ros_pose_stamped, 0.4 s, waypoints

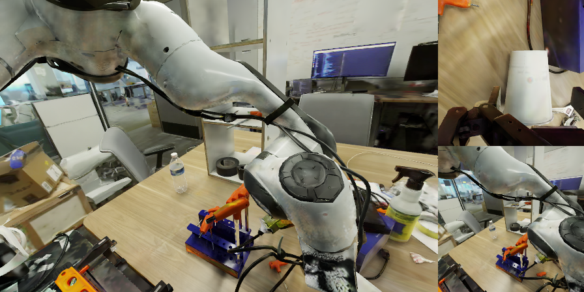R 479 -390 117, 40 -19 -89, 73 -52 44, 75. Camera 134 -344 553, 73 54 -42, 56 -82 -8
pose: {position: {x: 0.4786, y: -0.3899, z: 0.1166}, orientation: {x: 0.861, y: 0.453, z: 0.138, w: 0.184}}
gripper: {position: 0.0755}

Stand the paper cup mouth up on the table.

pose: {position: {x: 0.5263, y: -0.4003, z: 0.0333}, orientation: {x: 0.838, y: 0.461, z: 0.161, w: 0.243}}
gripper: {position: 0.0749}
